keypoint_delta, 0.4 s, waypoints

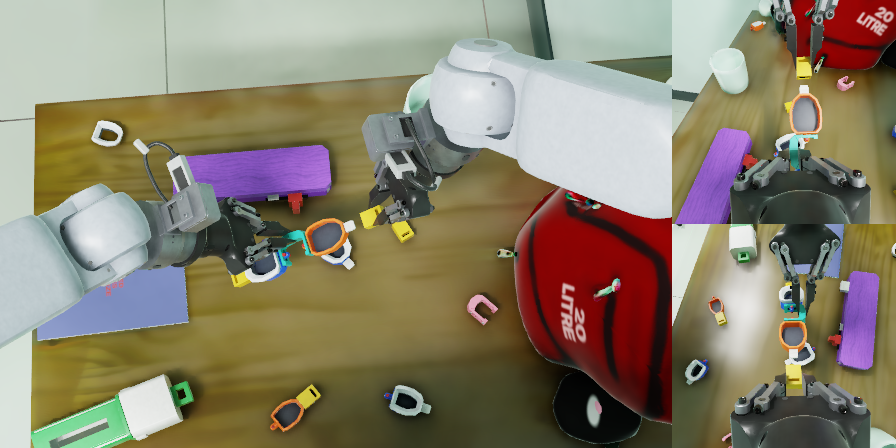R 49 1049 320, -31 94 -12, -29 2 96, 20. L -61 1100 305, 62 76 19, 30 -1 -95, 11. Camera 1229, 0 96 28, 100 0 0

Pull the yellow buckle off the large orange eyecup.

R458464458459491544479489508 L500500500497500510503500490
